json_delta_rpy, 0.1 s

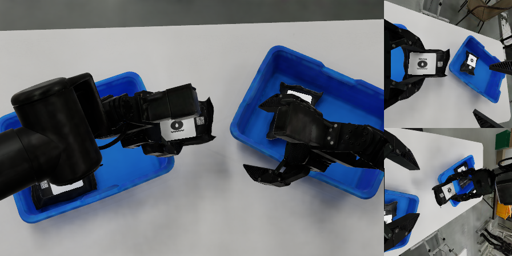R 410 -82 212, 33 60 -73, 94 -30 18, 101. L 452 52 162, 24 -41 -88, -97 -15 -20, 65. Camera 138 27 1024, 34 -1 -94, -3 -100 0

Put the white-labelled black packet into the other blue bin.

{"right": {"position": {"x": 0.1, "y": 7.5, "z": -4.6}, "rotation": {"roll": -0.2, "pitch": -0.2, "yaw": 1.9}, "grip": 1.00}, "left": {"position": {"x": -0.8, "y": -8.5, "z": 2.6}, "rotation": {"roll": 0.8, "pitch": -0.3, "yaw": -5.9}, "grip": 0.51}}
